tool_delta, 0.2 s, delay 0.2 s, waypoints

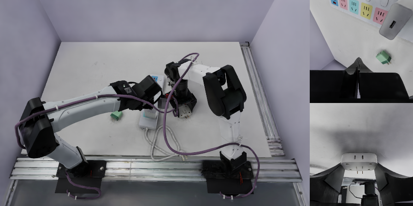R 123 824 416, 7 98 -17, 93 0 36, 65. L -98 692 420, 7 82 57, -4 57 -82, 0. Camera 836, -2 87 49, 100 2 0

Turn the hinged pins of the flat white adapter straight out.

R498500492500500501459 L570501471535522523500
